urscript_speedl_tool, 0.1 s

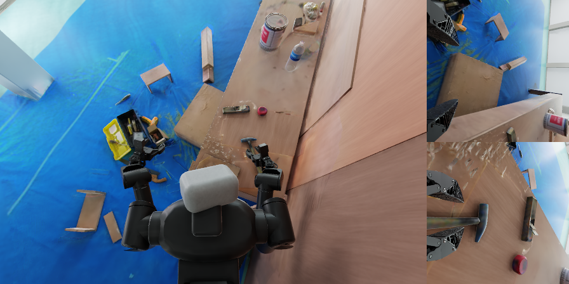R 243 1223 437, -22 67 71, 95 -2 31, 44. L -353 1152 468, 23 56 79, 96 -2 -27, 92. Camera 1294, 0 93 37, 100 0 0

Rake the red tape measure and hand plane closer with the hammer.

speedl(in_tool([-0.066, -0.018, -0.018, -0.04, 0.37, 0.07]), a=5) # right
rq_move(133) # right
speedl(in_tool([0.000, 0.000, 0.000, 0.00, 0.00, 0.00]), a=5) # left
rq_move(0) # left
